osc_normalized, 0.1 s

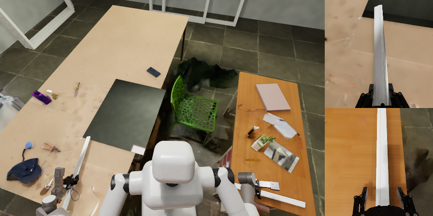R -30 -610 10, -20 -61 -76, -95 31 0, 63. L 122 613 94, 69 -7 -72, -9 -100 0, 31. Camera -151 45 1288, 54 -3 -84, -6 -100 -1

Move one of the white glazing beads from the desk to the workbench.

[-0.002, 0.006, -0.009, 0.000, 0.000, 0.000, -0.75, 0.000, 0.002, -0.005, -0.002, -0.005, -0.004, 1.00]
